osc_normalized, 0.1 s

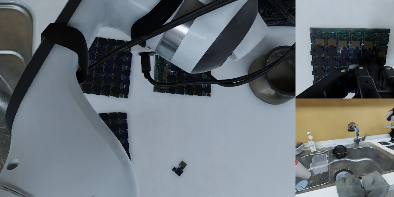R 703 -358 23, -1 0 -100, 100 -7 -1, 15. Camera 453 -208 699, 23 -13 -97, -3 -99 12

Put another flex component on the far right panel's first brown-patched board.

[-0.001, 0.000, 0.002, 0.000, 0.000, 0.000, 0.96]
